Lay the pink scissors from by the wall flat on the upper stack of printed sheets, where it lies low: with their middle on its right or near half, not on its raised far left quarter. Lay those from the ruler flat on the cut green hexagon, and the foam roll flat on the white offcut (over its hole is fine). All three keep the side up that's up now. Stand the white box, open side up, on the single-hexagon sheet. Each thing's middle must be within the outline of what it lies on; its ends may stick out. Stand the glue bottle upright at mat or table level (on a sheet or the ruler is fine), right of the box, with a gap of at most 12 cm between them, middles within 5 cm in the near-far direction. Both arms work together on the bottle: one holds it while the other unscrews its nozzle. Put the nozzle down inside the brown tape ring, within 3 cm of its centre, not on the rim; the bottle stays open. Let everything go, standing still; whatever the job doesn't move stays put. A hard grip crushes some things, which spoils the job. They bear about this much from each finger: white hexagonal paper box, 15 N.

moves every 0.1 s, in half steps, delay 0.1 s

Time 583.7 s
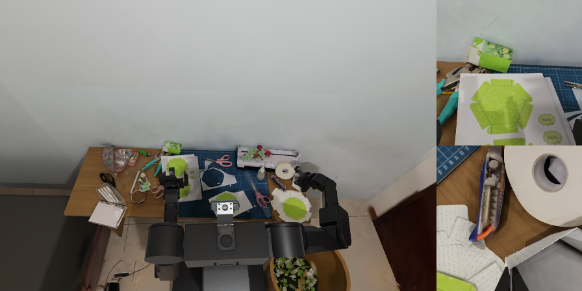C555 R621821407464586535571501571002e640765317 L451794410494536593600501506099e446805293

R439480467
R429476467
R432474472504494503500
R427478475504496503500
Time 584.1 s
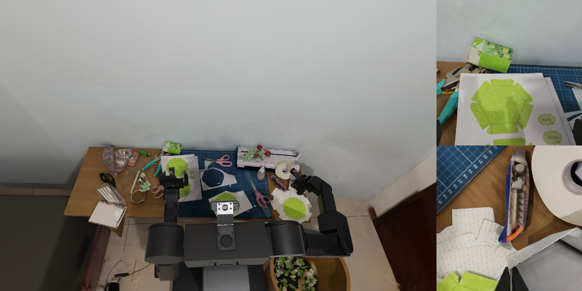C555 R613818401465587534571501570002e640766311 L451794410494536593600501506099e446805293

R423480474
R412482470503494507500
R403490475503494509500
R408496482501496506500
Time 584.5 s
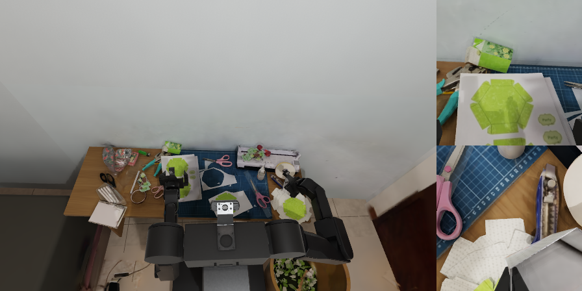C555 R600814396466587535571499570002e638769306 L451794410494536593600501506099e446805293

R405498484501496504500
R403504483501496504500
R398508480501494506500
R400510481499494506500
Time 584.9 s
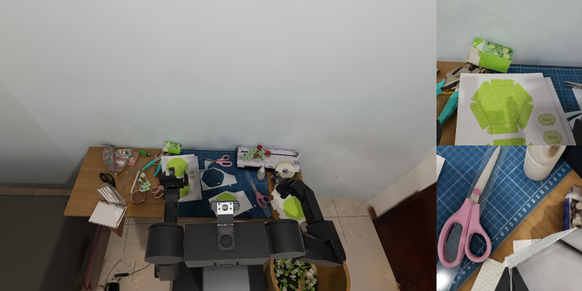C555 R589813394467587536572498570002e634775305 L451794410494536593600501506099e446805293

R400508482499496506500
R399506486501496506500
R397504486501494506500
R401502487501494506500e464530520
